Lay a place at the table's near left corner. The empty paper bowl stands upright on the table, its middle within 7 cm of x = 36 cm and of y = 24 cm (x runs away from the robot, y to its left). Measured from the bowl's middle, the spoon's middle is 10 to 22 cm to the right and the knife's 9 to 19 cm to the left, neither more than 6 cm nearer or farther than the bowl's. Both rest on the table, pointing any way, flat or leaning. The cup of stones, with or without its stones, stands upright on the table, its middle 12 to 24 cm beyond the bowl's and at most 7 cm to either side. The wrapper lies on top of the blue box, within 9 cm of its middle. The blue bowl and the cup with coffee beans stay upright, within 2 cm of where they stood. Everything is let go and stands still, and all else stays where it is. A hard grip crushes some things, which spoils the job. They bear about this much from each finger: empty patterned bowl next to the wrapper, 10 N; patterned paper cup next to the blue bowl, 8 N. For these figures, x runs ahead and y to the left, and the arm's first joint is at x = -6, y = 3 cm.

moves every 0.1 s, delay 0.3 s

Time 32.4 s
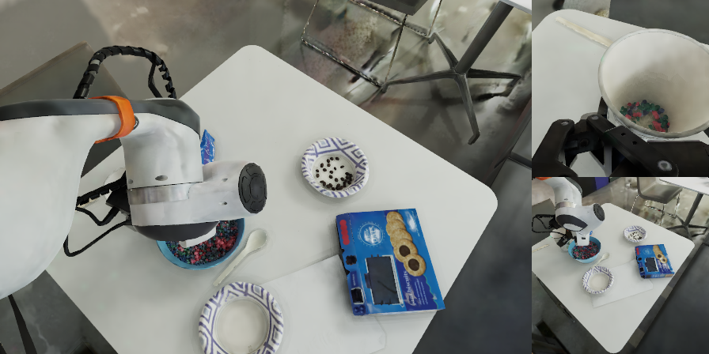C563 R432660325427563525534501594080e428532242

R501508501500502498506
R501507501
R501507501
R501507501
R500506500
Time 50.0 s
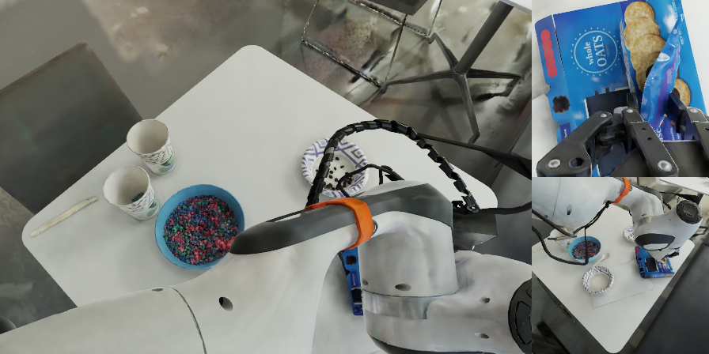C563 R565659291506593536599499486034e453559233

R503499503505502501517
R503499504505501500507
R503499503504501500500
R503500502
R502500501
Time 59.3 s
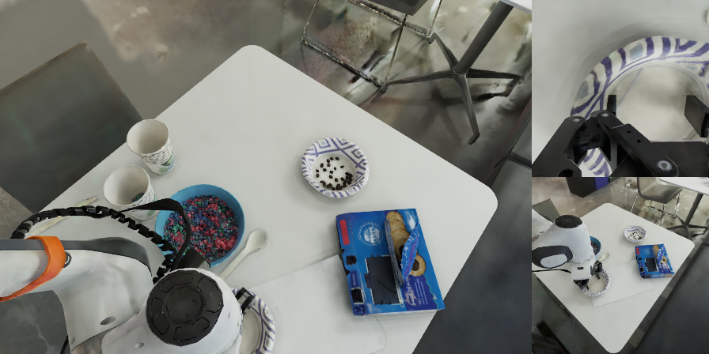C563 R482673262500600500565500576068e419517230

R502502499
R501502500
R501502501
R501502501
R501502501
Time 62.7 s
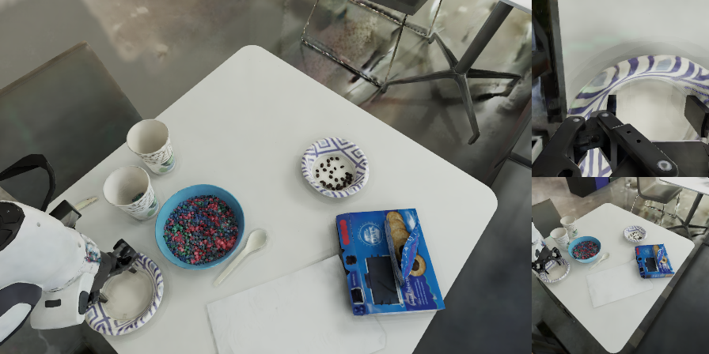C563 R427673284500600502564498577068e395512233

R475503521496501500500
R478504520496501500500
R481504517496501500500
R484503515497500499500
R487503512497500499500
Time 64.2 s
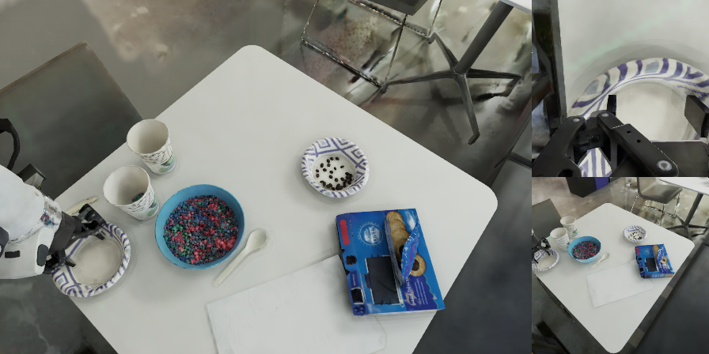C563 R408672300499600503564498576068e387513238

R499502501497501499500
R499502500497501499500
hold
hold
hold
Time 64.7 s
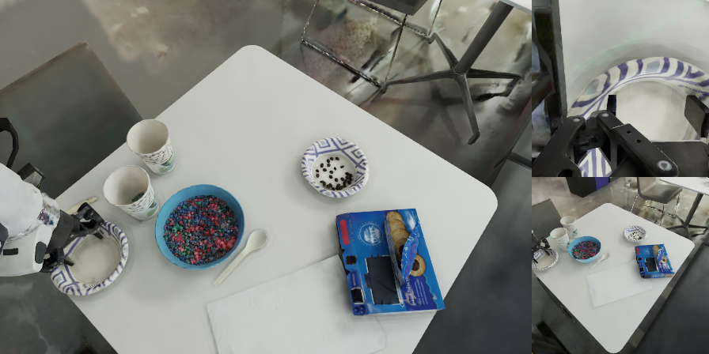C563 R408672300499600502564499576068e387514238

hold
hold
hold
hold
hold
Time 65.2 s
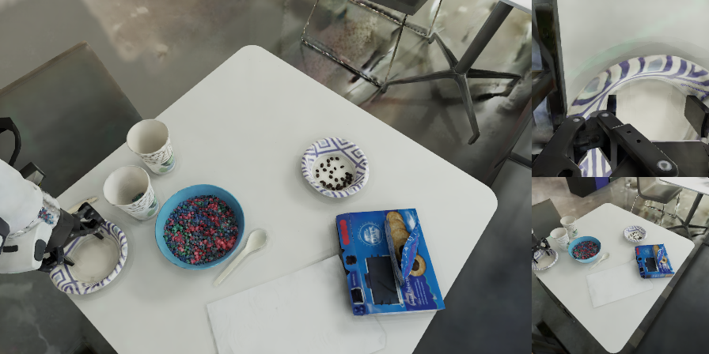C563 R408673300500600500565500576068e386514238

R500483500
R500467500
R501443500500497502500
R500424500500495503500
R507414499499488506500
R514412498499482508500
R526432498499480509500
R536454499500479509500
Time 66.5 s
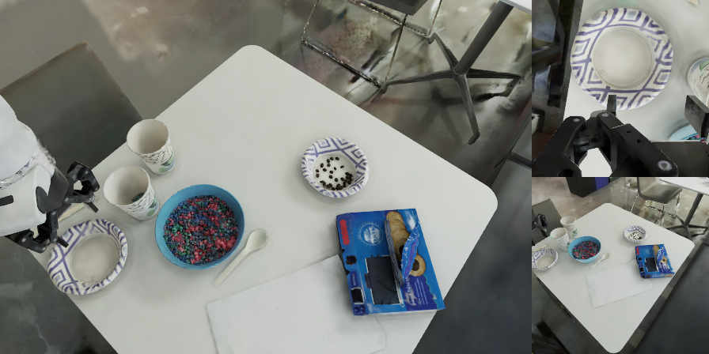C563 R421640301494600494543508590068e392504215

R534504509500488507500
R538504511500487507500
R539504512500486508500
R543504513501485509500
R536504512501488508500
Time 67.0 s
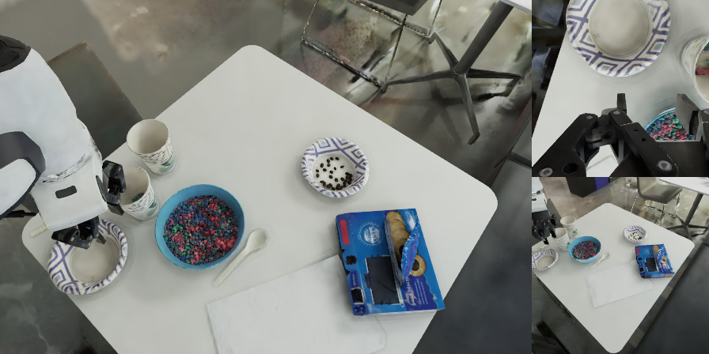C563 R435638301490599491529512595052e395506220

R538505512501487508500
R538505513501486508500
R542504514502485509500
R535505514502488508500
R537506514502487508500
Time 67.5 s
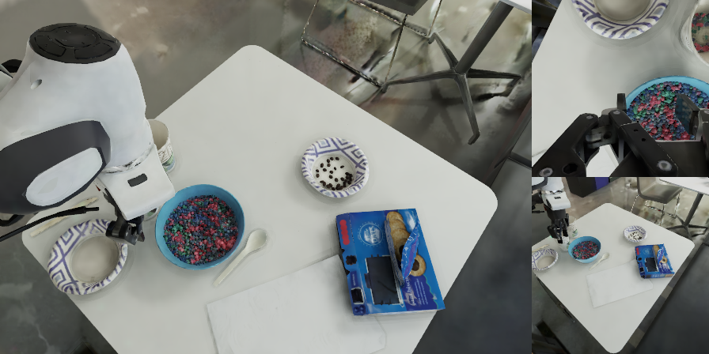C563 R451638302485598486511515598052e399510229

R538506515503486509500
R542506516503485510500
R535507516503488509500
R537508516504487510500
R538509517504486510500
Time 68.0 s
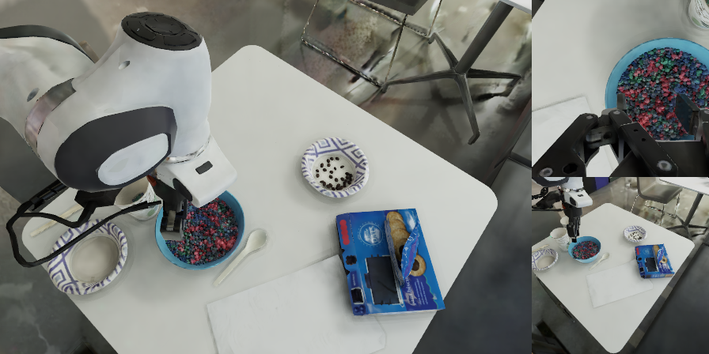C563 R465638303482597483497517599052e404515237

R542509518504485511500
R535509518504488510500
R536515518505487511500
R537521519506485512500
R539525519506483512500
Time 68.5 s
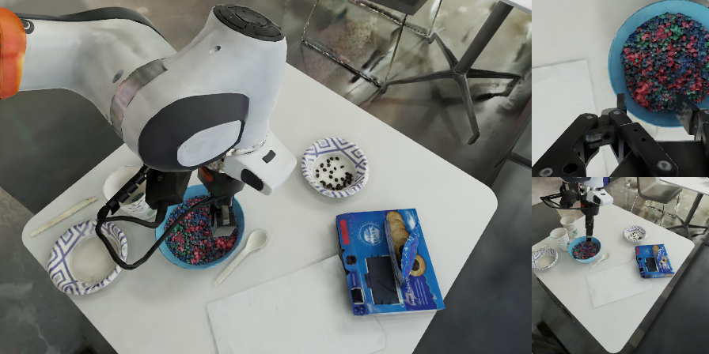C563 R480637304477595479481517597052e413524244

R537534518506482513500
R531539518506483513500
R525540518507485512500
R519537518507487511500
R513527517507491509500
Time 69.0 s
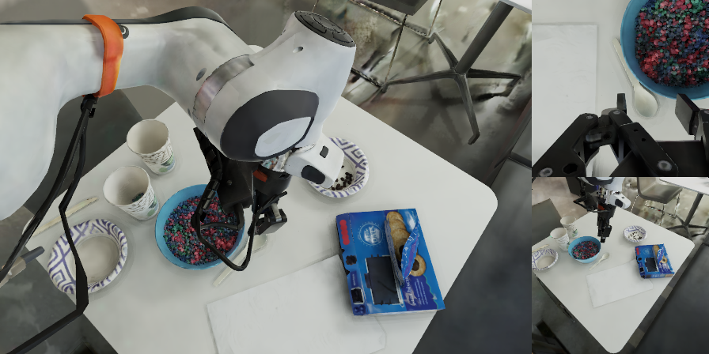C563 R493642305472593475463514592052e424537249

R508523516507493508500
R505519515507494508500
R503518513507495507500
R502518512507495507500
R502518511507496507500
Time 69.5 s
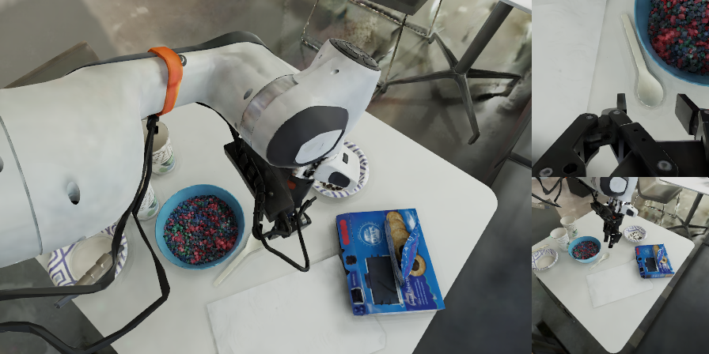C563 R500652306468590471450510586052e433553252

R501517510507496507500
R501517510507496507500
R501516510507497506500
R500513509507498506500
R500510509507498505500
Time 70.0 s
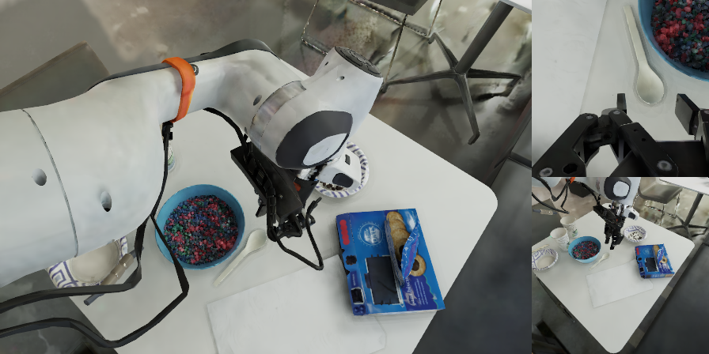C563 R501656307467590470446508584052e435558253

R499507509507499505500
R498506509507499505500
R497506508507499505500
R497506508506499505500
R498506506505500504500
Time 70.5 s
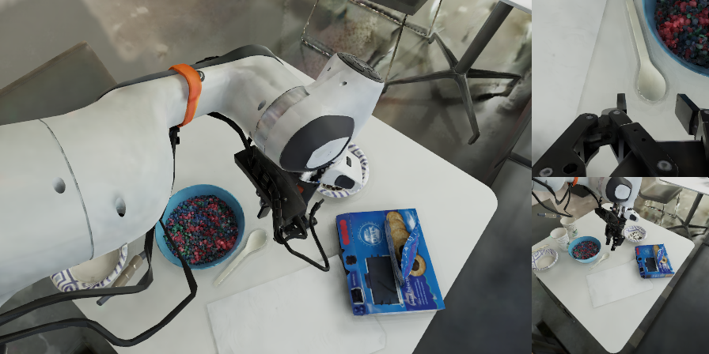C563 R502658307467590470445507583052e437561253

R500505505504500503500
R500503503
R500501502
hold
hold
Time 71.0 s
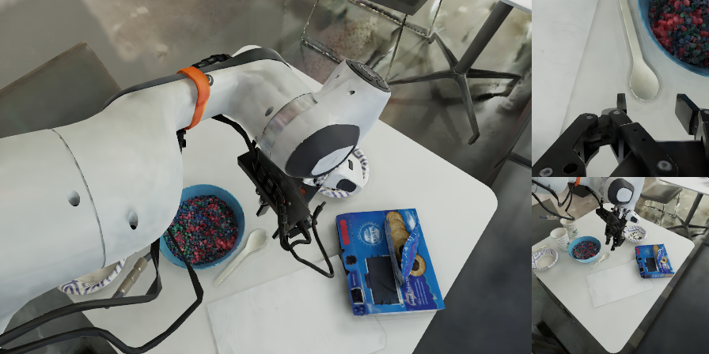C563 R501660309463589475444501583052e438562252

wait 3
R493512496499499499500
R487524492499498499500
R483534489
R482539487
R485531488
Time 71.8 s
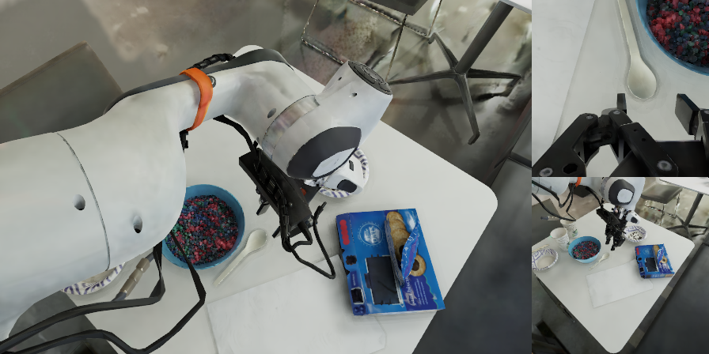C563 R501661309463589475444499583052e438563252

R488521489
R493509493
R496502495
R497497497501499499460
R497496498501499499460
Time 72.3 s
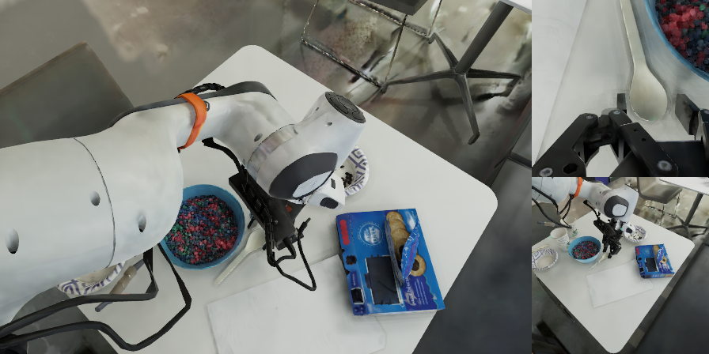C563 R496673306463589474443501582052e437563254

R497496498501499499460
R497497497501499499461
R497498496501499499467
R496499495500499500467
R497499495499500500467
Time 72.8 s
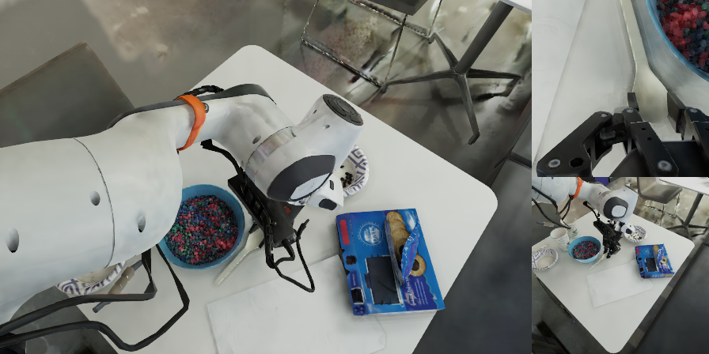C563 R496674307464590474442500582033e436562254

R498500496
R500501497
R501501499
R502501499
R511498494
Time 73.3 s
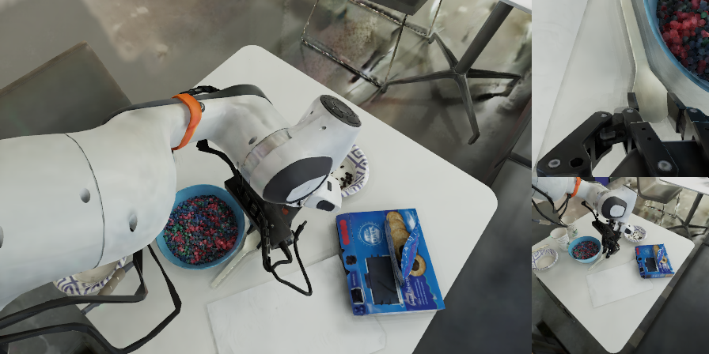C563 R494673306463590475442500582033e435559253

R520495488
R526484485
R530473483
R525462486
R517454490
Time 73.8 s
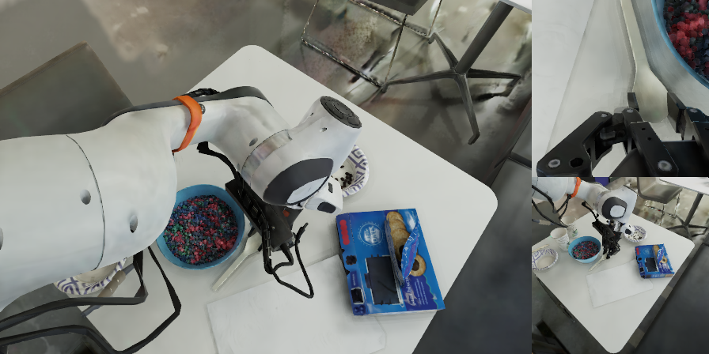C563 R496673304464590474442501581033e436558253

R509464494
R504477497
R502490497
R501498496
R501500496
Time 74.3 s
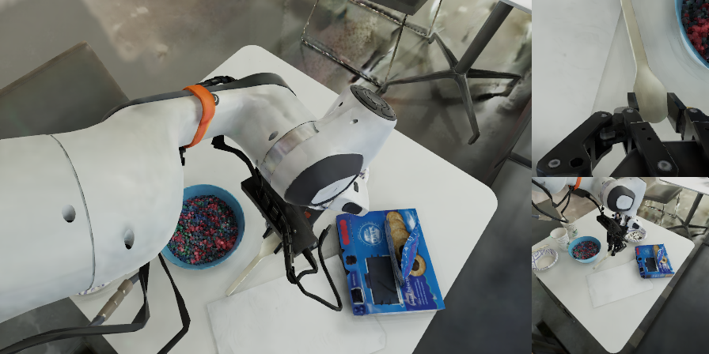C563 R503661301465590475443500582033e438555250

R501500496
R502501497
R504501499
R504502500
R504502501
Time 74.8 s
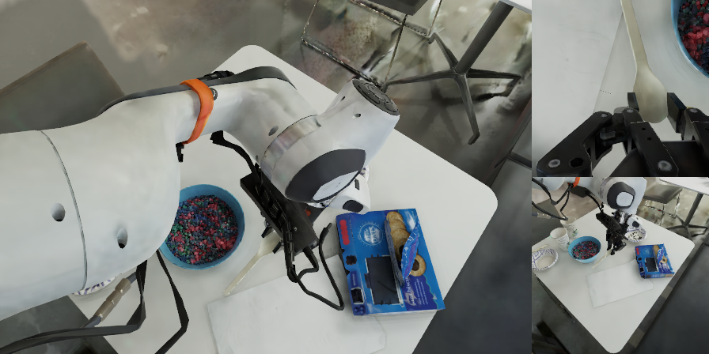C563 R502659300464590475442500582033e437554249

R503502501
R501501501
hold
hold
hold
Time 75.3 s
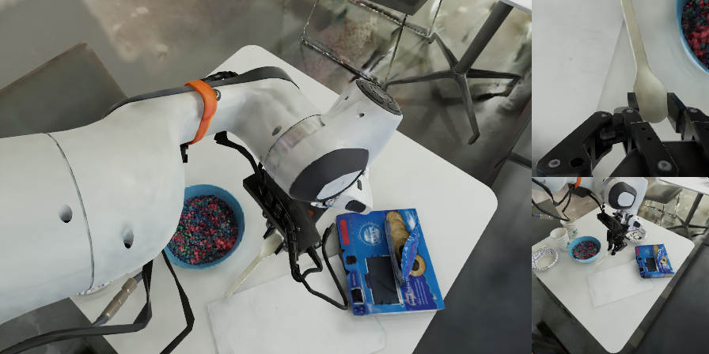C563 R504660300464590474442501581033e438555249

hold
R493490496501505499490
R486480492501510498490
R475469485502518497490
R464460481503524496490
R453461477503527496490
R445466474503528497490
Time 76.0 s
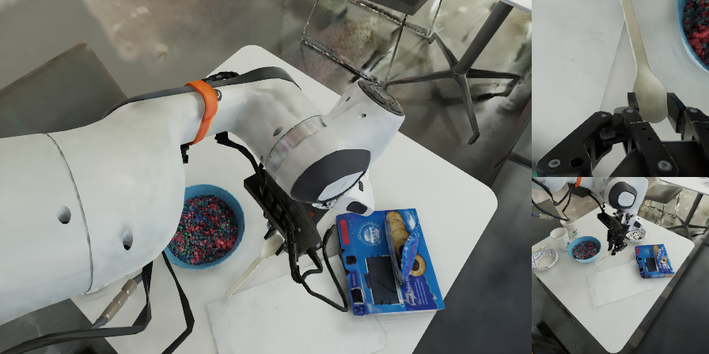C563 R504658298464590474444502583033e437553249

R448476477503524498490
R445486475503523498490
R445493474503524498490
R449496476503522498490
R447499474503523499490
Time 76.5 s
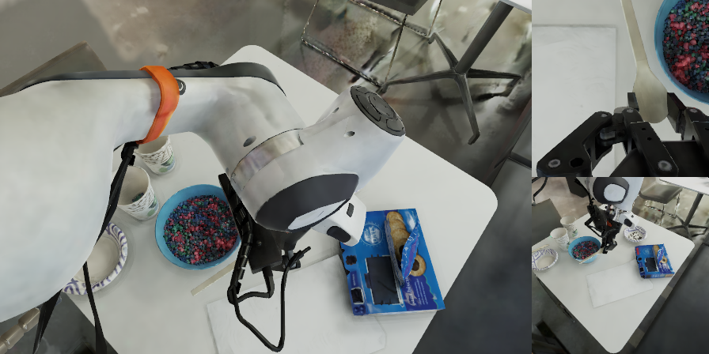C563 R493646291462591485470503595033e428532241

R447501474504525499490
R451502477504523499490
R451507476503523499490
R451510477503524499490
R456511480502522499490
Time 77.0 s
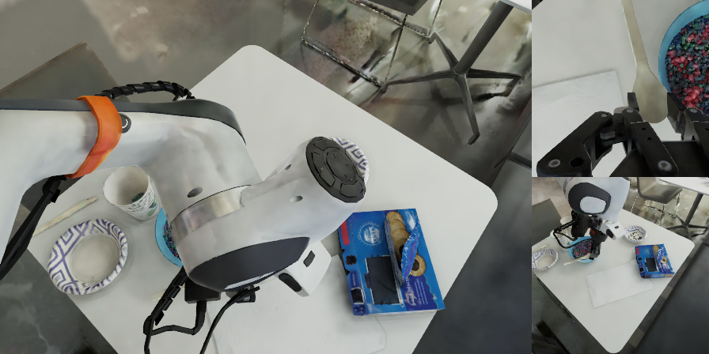C563 R479648282460591496493502600033e420520233

R457515480502523500490
R457518480502524501490
R461518482502522501490
R464521482502521501490
R468522485501519500490
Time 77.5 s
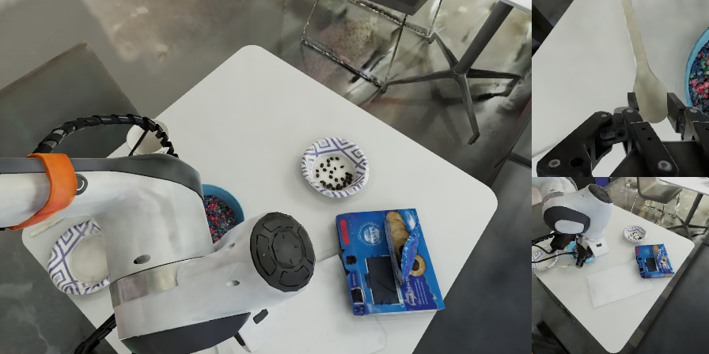C563 R468653275458591505514501599033e416514228

R472521487501517500490
R478514492501513499490
R485513496501509499490
R490513499501506498490
R494514500501505498490
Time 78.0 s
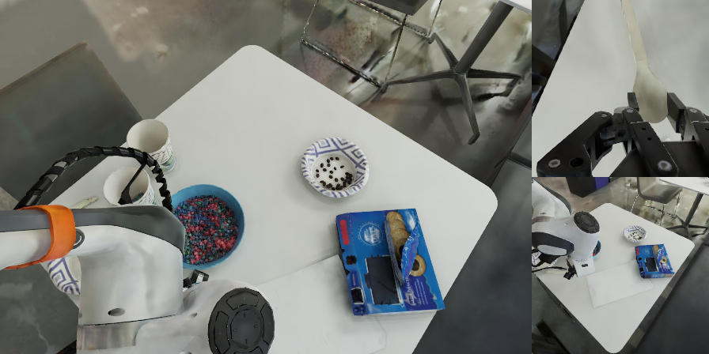C563 R458663269457589514533501594033e415513226

R495516499501504498490
R496516499501503498490
R497514498501503498490
R498513499501503498490
R498512499501503498490
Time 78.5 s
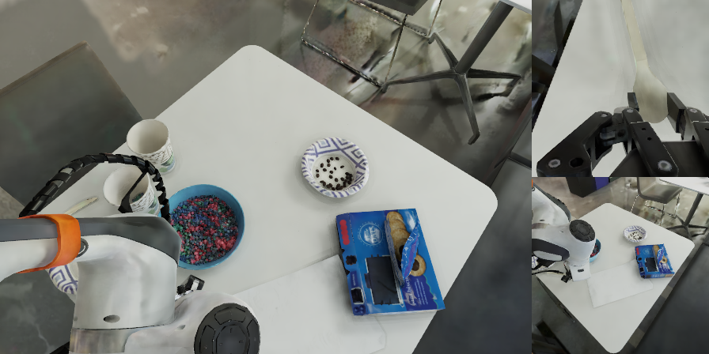C563 R455667269458589516537501593033e415514228

R499512500501503498490
R499509500501503498519
R500507500501503498519
R501504500501503499519
R501503500501503499512
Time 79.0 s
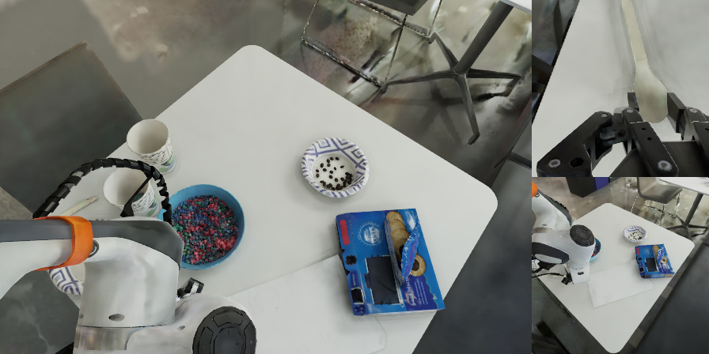C563 R455670269458589516538502593033e416516230

R501502501501503499500
R500502501501502499500
R500502500
R499502499
R498501498
